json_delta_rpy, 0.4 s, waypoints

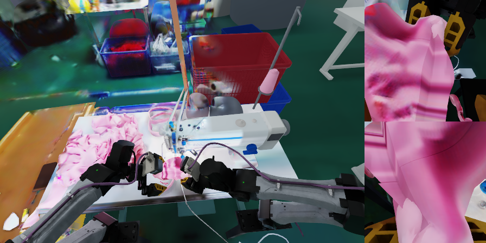R 152 -1 259, 41 71 -57, 87 -50 0, 28. L 155 82 281, 1 -86 -51, -100 -3 3, 89. Camera -91 11 907, 62 -3 -78, -8 -100 -3

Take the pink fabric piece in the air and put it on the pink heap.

{"right": {"position": {"x": 0.3, "y": 0.7, "z": 1.0}, "rotation": {"roll": -0.3, "pitch": -0.3, "yaw": -0.3}, "grip": 0.00}, "left": {"position": {"x": 10.6, "y": 0.6, "z": -13.9}, "rotation": {"roll": 1.9, "pitch": -1.0, "yaw": 2.1}, "grip": 0.92}}
